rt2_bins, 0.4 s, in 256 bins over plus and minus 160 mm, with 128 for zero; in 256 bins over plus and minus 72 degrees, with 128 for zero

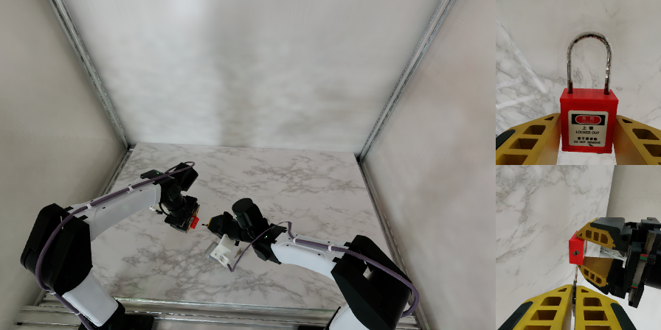R 266 69 143, 32 80 -50, 0 53 85, 2. L 301 147 99, 10 -16 -98, 95 -29 14, 38. Camera -86 -49 825, 67 2 -74, 5 -100 2

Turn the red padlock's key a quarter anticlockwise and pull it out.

0 128 128 128 133 172 102 255 123 125 120 137 128 126 255
